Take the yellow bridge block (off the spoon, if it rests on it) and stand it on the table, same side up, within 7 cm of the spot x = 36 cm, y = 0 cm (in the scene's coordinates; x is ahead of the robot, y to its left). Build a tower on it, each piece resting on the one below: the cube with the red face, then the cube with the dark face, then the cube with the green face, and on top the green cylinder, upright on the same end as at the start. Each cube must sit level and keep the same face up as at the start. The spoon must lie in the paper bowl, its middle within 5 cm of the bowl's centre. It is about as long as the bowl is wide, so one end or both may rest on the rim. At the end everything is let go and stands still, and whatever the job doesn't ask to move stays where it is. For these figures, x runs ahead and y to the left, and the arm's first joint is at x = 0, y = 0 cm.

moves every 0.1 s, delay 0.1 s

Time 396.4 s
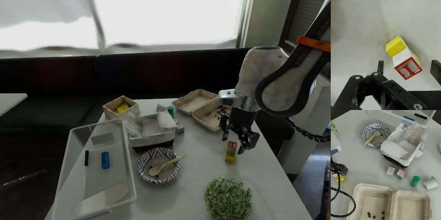C535 R552626362487599494547500412068e616471328

hold
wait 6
R500486501
R500473501
R492468510499505500500
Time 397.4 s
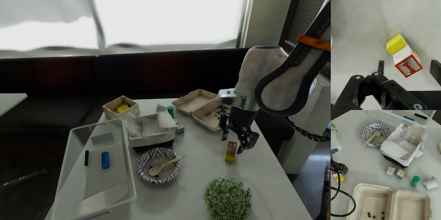C535 R551623362485599493545501411068e617470325

R486469520500509500500
R484476521499510500500
R476484524498514501500
R471491526496517502500
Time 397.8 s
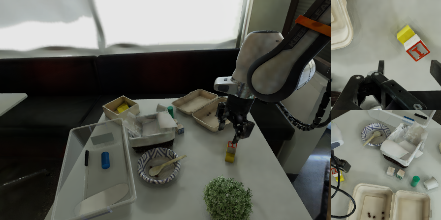C535 R546615369484599497535503406068e617469321

R472496524496516502500
R469502526496517503500
R466507528495518503500
R469509525495516503500
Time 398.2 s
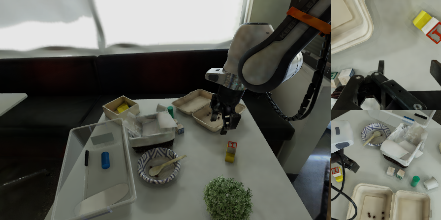C535 R539612376481598500520503402068e617470324

R466511527496516503500
R464513530496518503500
R467514527497516503500
R465517529498517504500
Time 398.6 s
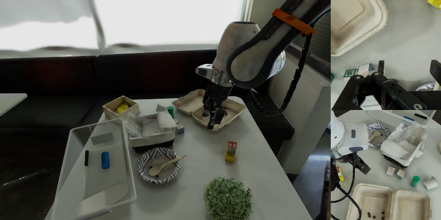C535 R529612384477597501500502400068e613474332

R464519532498518504500
R469520529498516503500
R470522528499514502500
R473524526499512502500
